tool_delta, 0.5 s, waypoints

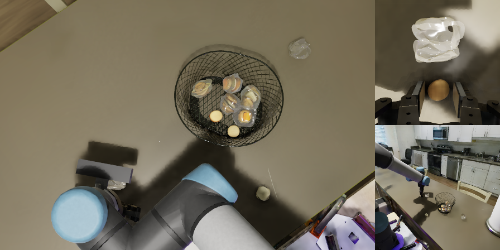R -146 984 -36, 1 100 0, 98 -1 -18, 32. Camera 1004, 0 99 13, 100 0 0

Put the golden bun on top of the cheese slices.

R527549472500500500489
